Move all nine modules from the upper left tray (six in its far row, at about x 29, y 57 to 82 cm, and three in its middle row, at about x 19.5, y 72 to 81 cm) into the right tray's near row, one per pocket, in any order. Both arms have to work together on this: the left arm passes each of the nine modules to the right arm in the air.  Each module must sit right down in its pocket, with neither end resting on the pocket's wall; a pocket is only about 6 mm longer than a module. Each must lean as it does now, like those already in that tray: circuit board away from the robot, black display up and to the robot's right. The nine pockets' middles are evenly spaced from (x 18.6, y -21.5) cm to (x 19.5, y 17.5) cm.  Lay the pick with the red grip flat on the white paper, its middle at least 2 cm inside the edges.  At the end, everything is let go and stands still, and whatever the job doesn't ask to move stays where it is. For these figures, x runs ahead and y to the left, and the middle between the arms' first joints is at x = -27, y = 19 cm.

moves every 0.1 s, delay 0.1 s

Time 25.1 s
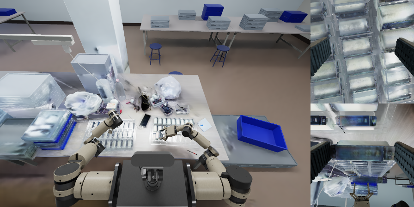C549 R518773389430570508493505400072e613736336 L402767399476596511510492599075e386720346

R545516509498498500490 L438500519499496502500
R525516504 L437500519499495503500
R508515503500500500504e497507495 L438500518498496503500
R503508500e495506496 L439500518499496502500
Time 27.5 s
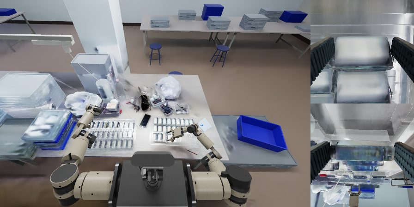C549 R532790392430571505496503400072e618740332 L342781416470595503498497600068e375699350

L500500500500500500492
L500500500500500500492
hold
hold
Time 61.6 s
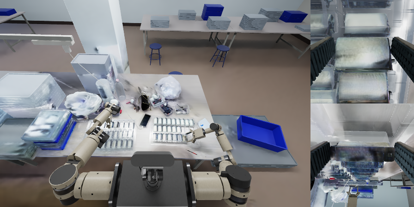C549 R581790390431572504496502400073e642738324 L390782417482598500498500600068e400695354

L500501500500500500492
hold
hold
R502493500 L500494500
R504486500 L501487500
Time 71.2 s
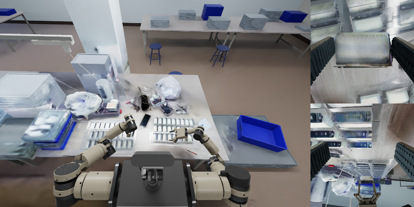C549 R533772385431571516486508401075e620745326 L451768389491599513517488598068e413721346

R432491494502502500500 L531500481502504499490
R430490493502501501500e444497502 L518500489
R431490494502502501500e443494500 L508500495
R431490493
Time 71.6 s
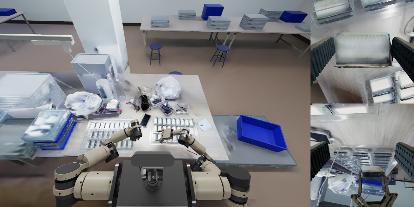C549 R503768383431570521482511402075e599743328 L463768382493598516521486597068e421723343

R436490493501501500500 Le504504496
R443491495502502500500 Le505504496
R460494495
R477496496501501500500
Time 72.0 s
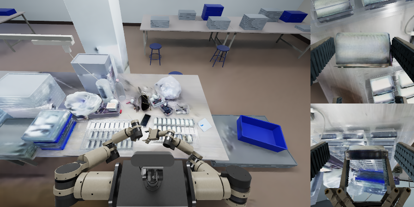C549 R477765380432569524479513403075e580737328 L464768382493598516521486597068e422723342

R489498499e499492506
R497499499e505495508
hold
hold
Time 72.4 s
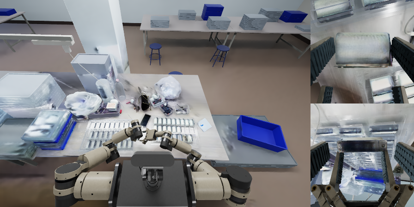C549 R473764380432569525478514403075e578734329 L464768382493598516521486597068e422723342

hold
R495506502500499501500
R489511504500498501500
R489511503
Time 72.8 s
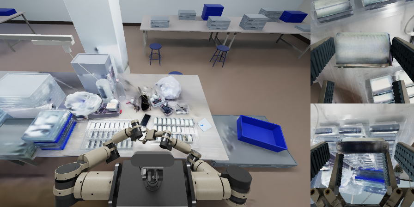C549 R471766380431568524479514403075e577734329 L463768382493598516521486597068e422723342

R491509503e500493506
R496505501500500500490e505493508
R501501501501500499489
R500500500501500500492
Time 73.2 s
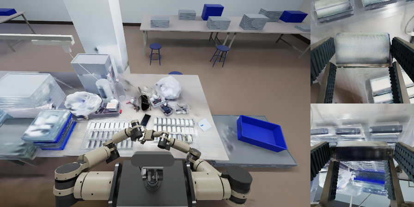C549 R468769381431568524480514403073e577732331 L463768382493598516521486597068e422723342

R499500500500500500493
R500500500500500500493
R500500500500500500493
hold
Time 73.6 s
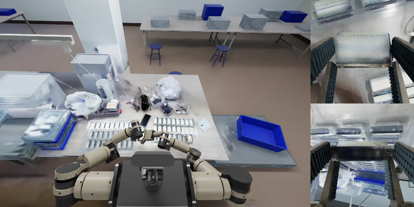C549 R468769381431568524480514403072e577732331 L463768382493598516521486597068e422723342

hold
L500500500500500500514
L500500500500500500509
L492497500500500500507
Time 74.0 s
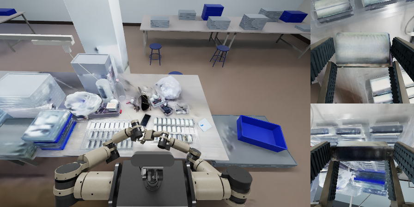C549 R468769381431568524480514403072e577732331 L463769382493598516521486597071e421724342

Re505496506 L484494500
R507500500e512498508 L467493500
R515501502 L452492501
R531502502499499500490 L446493502
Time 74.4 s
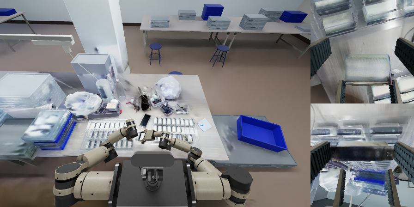C549 R470769381431568524480514403072e581732333 L452766382493598516521486597075e415726343

R545502502498498500490 L443493502
R556503504498498500490 L444494502
R562503503498498500490 L447494502e451497502
R565504504498498500504e546515492 L463495502e459492503
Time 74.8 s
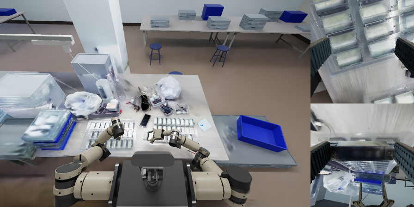C549 R491769383430569521483512402072e597737334 L428763382493599516521486597075e398729343

R564504503e543514489 L475496502
R562503502498499500490 L488499501
R564504503498498500490 L498500500
R564503504498498500504 Le486489504
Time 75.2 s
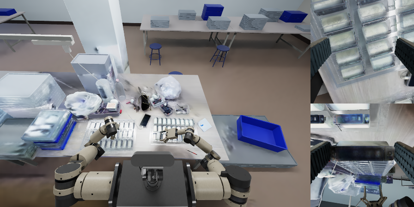C549 R519771384430569517486510401072e617741330 L420761383493598516521486597075e388727343

R564503503498498500500 Le482487505
R563502503498498500490e532499487 L497500501
R564503504498499499490e528498488
R561501503498498500504
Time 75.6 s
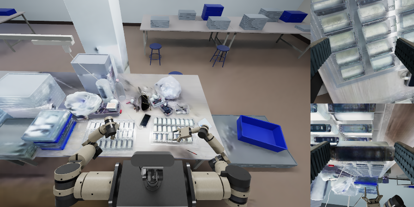C549 R548772386430570512490507401072e634740326 L420761383493598516521486597075e384724344

R562501503 Le488490503
R564501505499499500490 Le488490503
R563502504498498500490 L498499500
R562501504498498500504
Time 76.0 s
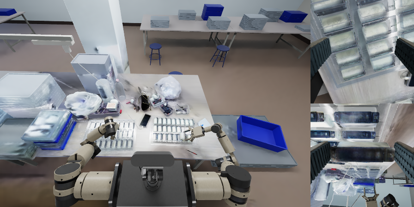C549 R576774387429570508494505400072e645736322 L419761383493598516521486597075e382723345

R563500505
R554506505499499500490e507488505
R546512504e501490510
R525512504499500500504
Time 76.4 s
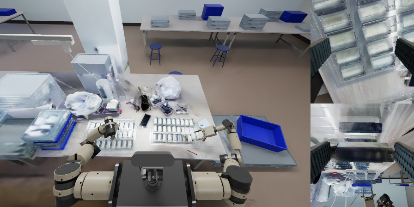C549 R600776389429571504497502400072e651731323 L419761382493598516521486597075e382722345

R508512503
R502506502500501500490
Le496496501
R501499502500500500504 Le496496501
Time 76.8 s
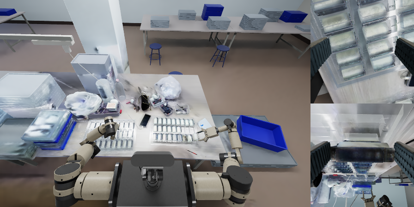C549 R606781389429570503497501400072e650730325 L420761382493598516521486597075e381722345

R501499502
R500498502501501500490
hold
R501500500500500500504
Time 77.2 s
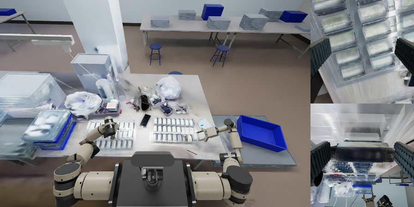C549 R606781390429570504496502400072e650730325 L419761382493598516521486597075e381721345

hold
R500499500500500500490
hold
R500500500500500500504
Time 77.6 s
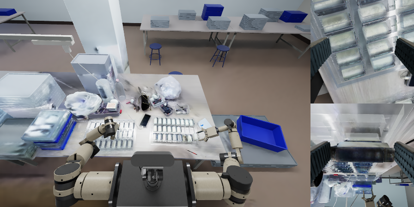C549 R607781390429570504497502400072e651730325 L419761382493598516521486597075e380721345

hold
R499506500500500499490
R499513500
R498515500500500499504
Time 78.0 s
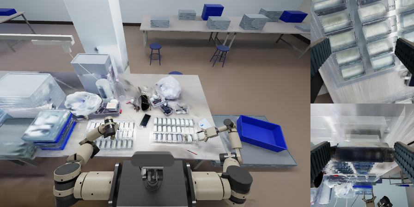C549 R607783390430571504496502400072e650730325 L419761382493598516521486597075e380721345

R497515500
R497513499500500500490
R498511499
R499506499500499500514
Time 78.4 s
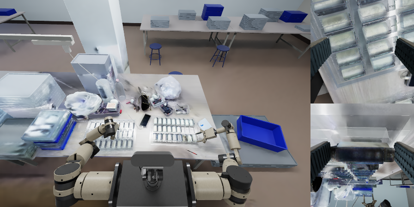C549 R606789390430571504496502400072e649732324 L419761382493598516521486597075e380721345

R499501500500499500505
hold
hold
hold
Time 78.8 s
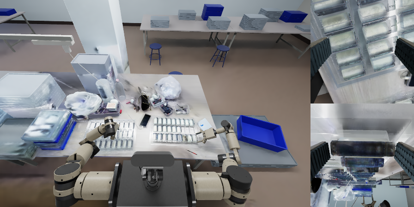C549 R605790390430571504497502400075e648732325 L419761382493598516521486597075e380721345

hold
R502492499
R505485499
R504479494500503500460
R502475488500505499460
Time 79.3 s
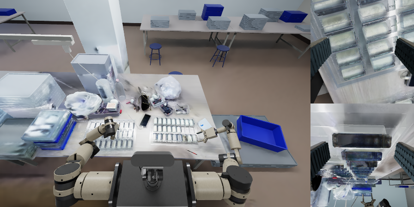C549 R606785389430571504496502400071e651732322 L419761382493598516521486597075e380721345

R493486469499511499460
R483495453499517499477
R480498443497519499492
R478498439497520498500e510514422
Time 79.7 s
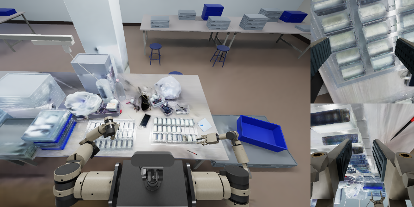C549 R601778374433572518475501403026e659738300 L419761382493598516521486597075e380721345

R482510452498515498500e499512438
R485520467498510500500
R491521482499505500500
R496520493
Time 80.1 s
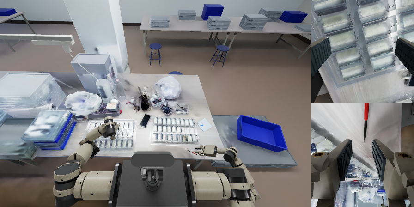C549 R595783357440574530456500410026e660743276 L419761382493598516521486597075e380721345

R499510498
hold
hold
hold
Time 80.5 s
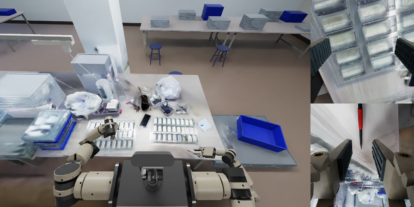C549 R594787356440574530456500410026e659744273 L419761382493598516521486597075e380721345

R496506503
R493511505
R491512505
R491512505
R493509504
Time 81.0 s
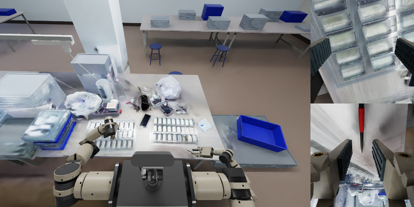C549 R591791358440574530456500410026e656746274 L419761382493598516521486597075e380721345

R494507503
R497503502500499500495
R499500500500499500495
R500500500500500500492
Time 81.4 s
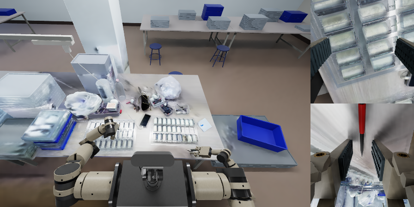C549 R589794359440574529456500410023e655748275 L419761382493598516521486597075e380721345

R500500500500500500492
R500500500500500500492
R500500500500500500493
R500500500500500500495
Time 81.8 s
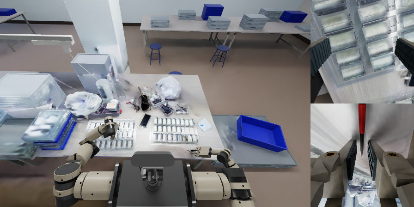C549 R589794359440574529456500410013e655748275 L419761382493598516521486597075e380721345

R500500500500500500495
R500500500500500500495
R500500500500500500495
hold
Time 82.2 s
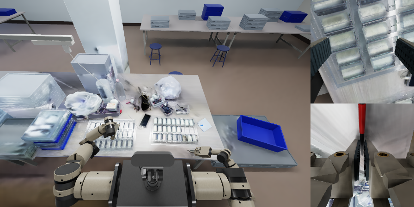C549 R589794359440574529456500410004e655748276 L419761382493598516521486597075e380721345

hold
hold
R500500500500500500506
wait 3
R500493500
R500486500
R502474502500501500500
R503464504500502500500
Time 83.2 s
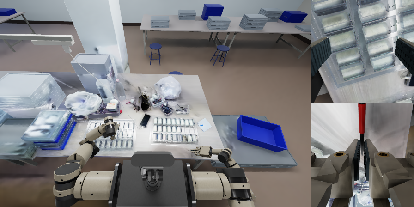C549 R589789359440574529456500410005e656747277 L419761382493598516521486597075e380721345

R510472517500507500500
R517482528500512500500
R526490539501518500500
R534497550501523500500
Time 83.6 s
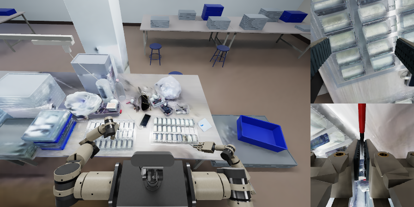C549 R595778368445574538443500418005e657745283 L419761382493598516521486597075e380721345

R535499552500524501500
R534499553500525501500e483510524
R534499553500526500500e480510528
R534498553500525500500
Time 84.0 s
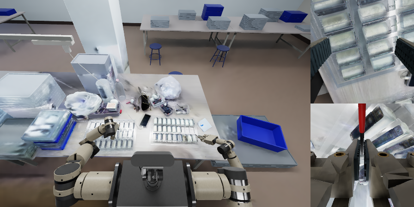C549 R609778389460574554419500441005e653748290 L419761382493598516521486597075e380721345

R534498553500525500500
R534498553501525500500
R534498553501524501500
R534498552500524501500
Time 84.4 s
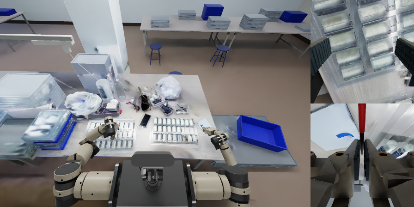C549 R627778416488574566401500483005e643749306 L419761382493598516521486597075e380721345

R527504542500519500500e474494535
R520511534500515500500e476495527
R510515518500508501500
R503515506500502500500
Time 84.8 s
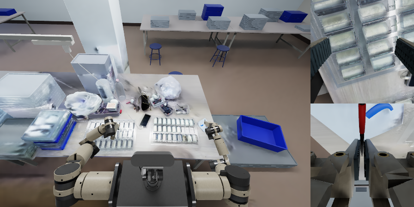C549 R638781433506574567400499510005e634746319 L419761382493598516521486597075e380721345

R501509501
hold
hold
hold
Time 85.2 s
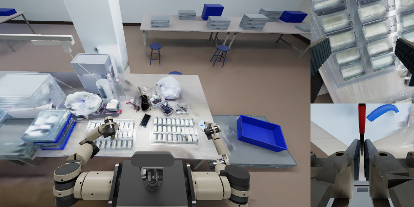C549 R639784434507574567401499511005e633746319 L419761382493598516521486597075e380721345

R500508500500500500490
R500516500
R500517499
R500514499
R500507500500500500515
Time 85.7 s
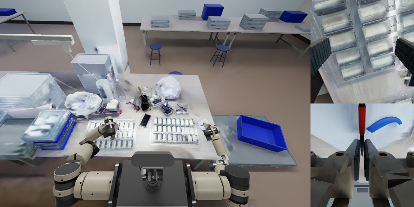C549 R639790434507574567401499511005e633748318 L419761382493598516521486597075e380721345

R500502500500500500515
R500501500500500500512
hold
hold
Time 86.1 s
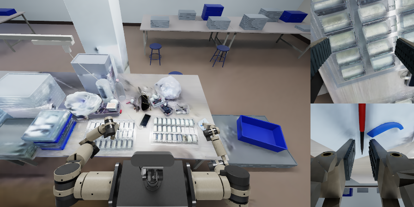C549 R639791434507574567401499511018e633748318 L419761382493598516521486597075e380721345

hold
R499493495
R499486491
R498476481
R497468471
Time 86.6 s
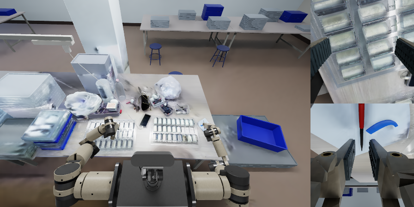C549 R638786430507574567401500511018e634748316 L419761382493598516521486597075e380721345

R498476477
R498485485
R499493493
Re496502501
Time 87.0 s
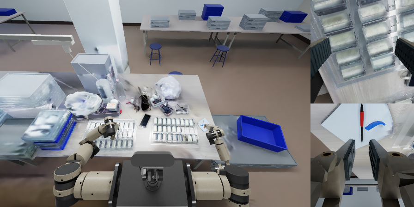C549 R637777421507574567401500511018e636750312 L419761382493598516521486597075e380721345

Re495501502
hold
hold
hold
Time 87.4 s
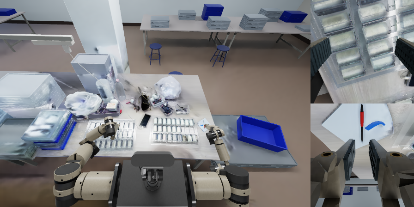C549 R637777421507574567401499511018e635750312 L419761382493598516521486597075e380721345

hold
hold
hold
hold
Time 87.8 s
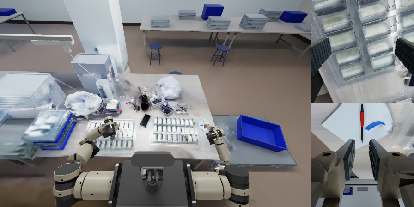C549 R637777421507574567401499511018e635750312 L419761382493598516521486597075e380721345

hold
hold
hold
hold
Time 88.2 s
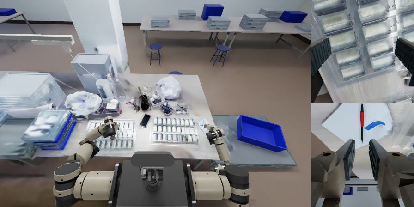C549 R637777421507574567401499511018e635750312 L419761382493598516521486597075e380721345

hold
hold
hold
hold
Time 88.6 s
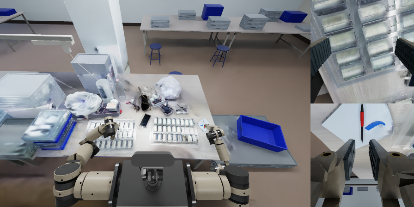C549 R637777421507574567401499511018e635750312 L419761382493598516521486597075e380721345

done
